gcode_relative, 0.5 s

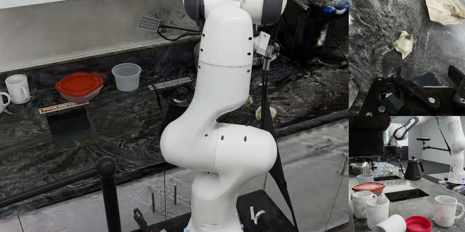R 489 -339 109, -1 -1 -100, -82 58 0, 88. Camera -609 353 864, 76 -31 -58, -38 -92 0

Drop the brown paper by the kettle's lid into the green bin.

G91 G1 X0.1 Y-23.7 Z-11.6 A0.2 B-0.1 C0.4 S87.8
